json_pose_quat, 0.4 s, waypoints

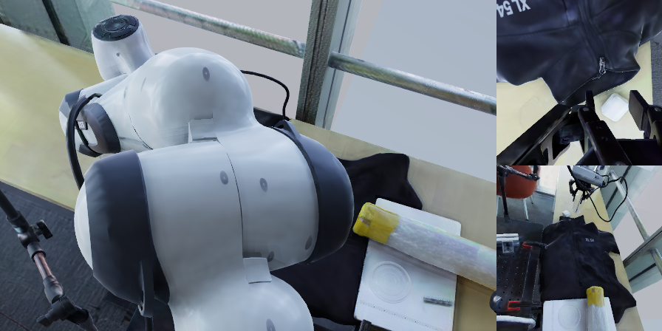R 477 398 197, 0 0 -100, -99 16 1, 39. Camera 54 -2 1036, 48 21 -85, 40 -92 0
{"arm": {"position": [0.477, 0.398, 0.197], "rotation": [0.000, 0.648, -0.762, -0.003], "gripper": 0.039}}

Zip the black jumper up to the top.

{"done": true}
